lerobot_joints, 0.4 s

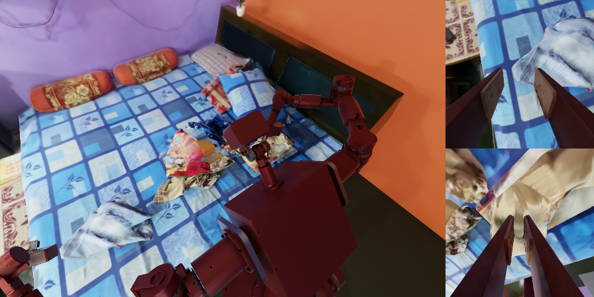R joints 37 43 -1 -86 86 77 77, 436 -402 160, 6 8 -99, -61 -79 -10, 9. L joints -6 38 -75 -66 -59 83 28, 485 742 219, 51 -8 -86, -29 -95 -8, 34. Camera -87 306 1127, 50 -38 -78, -59 -81 1
{"right_j1.pos": 36.7, "right_j2.pos": 42.7, "right_j3.pos": -0.8, "right_j4.pos": -86.1, "right_j5.pos": 85.8, "right_j6.pos": 76.5, "right_j7.pos": 76.8, "right_grip.pos": 12, "left_j1.pos": -5.5, "left_j2.pos": 38.0, "left_j3.pos": -74.8, "left_j4.pos": -65.7, "left_j5.pos": -58.9, "left_j6.pos": 83.3, "left_j7.pos": 27.7, "left_grip.pos": 45}

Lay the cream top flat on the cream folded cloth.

{"right_j1.pos": 35.9, "right_j2.pos": 48.6, "right_j3.pos": -2.9, "right_j4.pos": -85.8, "right_j5.pos": 80.4, "right_j6.pos": 77.7, "right_j7.pos": 83.0, "right_grip.pos": 0, "left_j1.pos": -5.5, "left_j2.pos": 38.0, "left_j3.pos": -74.8, "left_j4.pos": -65.7, "left_j5.pos": -58.9, "left_j6.pos": 83.3, "left_j7.pos": 27.7, "left_grip.pos": 46}
